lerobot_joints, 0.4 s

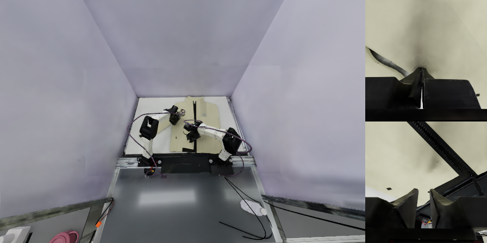R joints 52 95 66 -58 3 108, 173 -44 77, 8 1 -100, -83 -56 -7, 21. L joints -28 119 84 -38 9 21, 372 98 25, 19 -27 -94, -77 -64 2, 0. Camera -153 16 959, 51 0 -86, -1 -100 -1
{"right_j1.pos": 51.6, "right_j2.pos": 94.8, "right_j3.pos": 65.9, "right_j4.pos": -58.0, "right_j5.pos": 3.1, "right_j6.pos": 108.0, "right_grip.pos": 25, "left_j1.pos": -27.7, "left_j2.pos": 118.6, "left_j3.pos": 84.1, "left_j4.pos": -38.0, "left_j5.pos": 8.5, "left_j6.pos": 21.2, "left_grip.pos": 0}

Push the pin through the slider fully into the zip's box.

{"right_j1.pos": 51.9, "right_j2.pos": 95.7, "right_j3.pos": 65.1, "right_j4.pos": -59.7, "right_j5.pos": 0.2, "right_j6.pos": 109.9, "right_grip.pos": 25, "left_j1.pos": -28.6, "left_j2.pos": 119.9, "left_j3.pos": 83.8, "left_j4.pos": -35.2, "left_j5.pos": 8.5, "left_j6.pos": 21.3, "left_grip.pos": 0}
